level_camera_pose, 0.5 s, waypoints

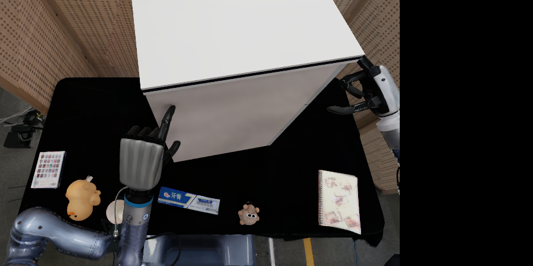R 292 398 271, -99 -11 -8, -2 -44 90, 95, tips -12 80 134, -17 159 142, -21 85 84, -35 80 71, -51 87 61. L -56 432 187, 48 36 80, -2 -91 42, 90, tips -18 83 133, -12 158 137, 6 84 83, 22 84 71, 39 90 64. Camera 886, 0 93 38, 100 -1 0
R573600318401489492498456590095t500500500i500500500m500500500r500500500l500500500 L486608297548536580498409542090t500500500i500500500m500500500r500500500l500500500

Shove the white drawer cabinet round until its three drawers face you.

R570598314402487487494454588095t500501500i500501500 L482608298546535582496409541095t500501500
